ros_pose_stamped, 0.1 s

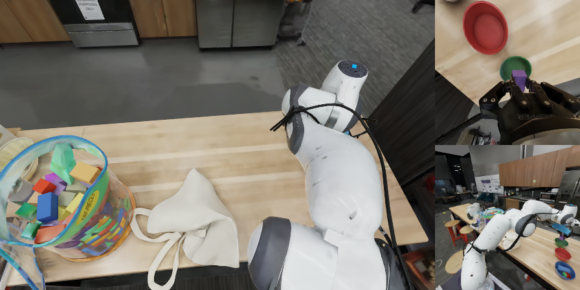R 623 -471 111, 12 -8 -99, 59 80 0, 31. Camera 229 -10 826, 51 -14 -85, -27 -96 0
pose: {position: {x: 0.6231, y: -0.4714, z: 0.1112}, orientation: {x: 0.312, y: 0.947, z: -0.021, w: 0.071}}
gripper: {position: 0.0308}

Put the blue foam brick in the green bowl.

pose: {position: {x: 0.6224, y: -0.4711, z: 0.1090}, orientation: {x: 0.312, y: 0.947, z: -0.021, w: 0.070}}
gripper: {position: 0.0003}
